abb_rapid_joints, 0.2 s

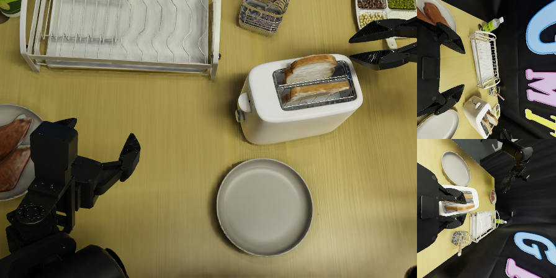R joints -31 -21 6 -84 4 19 93, 513 -120 251, 6 89 -44, 100 -6 1, 28. L joints 20 9 28 -155 -14 74 -56, 373 330 235, 78 -23 -58, -28 -96 0, 92. Camera 152 211 927, 27 -8 -96, -3 -100 7
T_ROB_R: MoveAbsJ [-31.3,-21.1,5.5,-84.3,4.2,19.2,93.0], vmax, fine, tool0;
T_ROB_R: g_MoveTo 27.9;
T_ROB_L: MoveAbsJ [20.0,9.5,28.0,-155.0,-14.4,74.0,-55.7], vmax, fine, tool0;
T_ROB_L: g_MoveTo 92.4;

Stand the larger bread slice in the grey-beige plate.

T_ROB_R: MoveAbsJ [-39.7,-23.6,16.9,-74.0,-0.3,14.1,94.2], vmax, fine, tool0;
T_ROB_R: g_MoveTo 27.5;
